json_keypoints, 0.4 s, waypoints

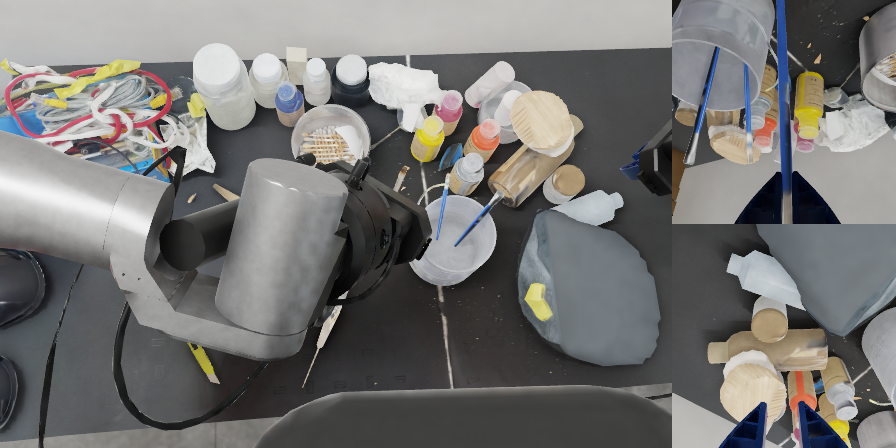R 362 -303 205, 11 14 -98, -67 74 3, 17. L 330 -49 207, 39 -35 -85, 55 83 -9, 5. Camera 141 14 885, 23 -1 -97, -3 -100 0
{"right": {"points": [347.9, -319.1, 323.4, 373.9, -316.3, 204.9, 349.5, -289.0, 205.9]}, "left": {"points": [283.2, -6.4, 309.4, 336.7, -38.5, 206.2, 323.1, -59.0, 208.5]}}

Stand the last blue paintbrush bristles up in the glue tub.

{"right": {"points": [347.9, -319.2, 323.3, 374.1, -316.4, 204.7, 349.3, -288.8, 205.7]}, "left": {"points": [287.2, -83.0, 314.6, 354.1, -134.3, 228.7, 340.5, -149.0, 229.1]}}
